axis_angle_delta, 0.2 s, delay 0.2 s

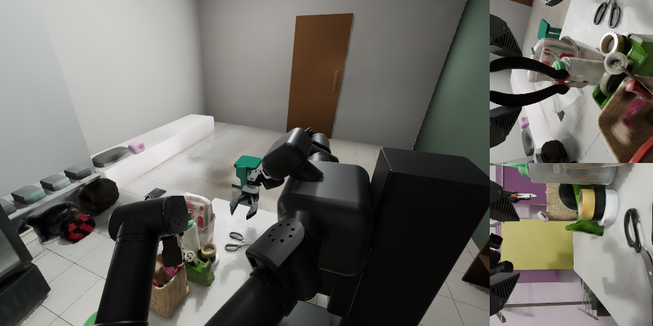R 287 -159 187, 0 99 -17, -100 0 -1, 68. L 426 86 319, 45 -68 -58, 82 57 -3, 65. Camera -25 560 836, 33 -83 -45, -93 -37 0

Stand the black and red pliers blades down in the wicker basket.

right position: 0.0 0.0 0.0; gripper: 6.9
left position: 4.8 5.0 1.9; rotation: 0.80 0.40 0.45 10.9; gripper: 3.4
